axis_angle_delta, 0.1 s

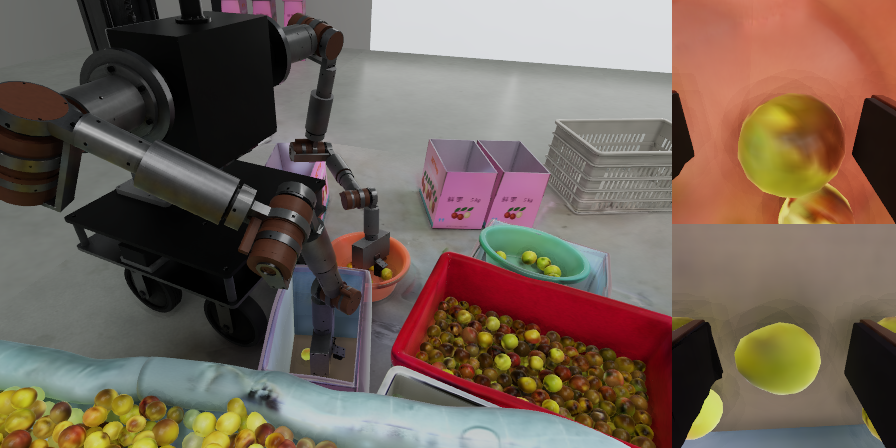R 428 -134 48, 0 0 -100, 35 -94 0, 57. L 414 240 49, 10 -14 -98, -27 -96 11, 64. Base. Camera 742 -724 952, -35 75 -56, 90 43 0

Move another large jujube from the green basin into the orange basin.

right position: 0.0 0.0 0.0; gripper: 5.6
left position: 0.0 0.0 0.0; gripper: 6.4
base: 0.0 0.0 0.0
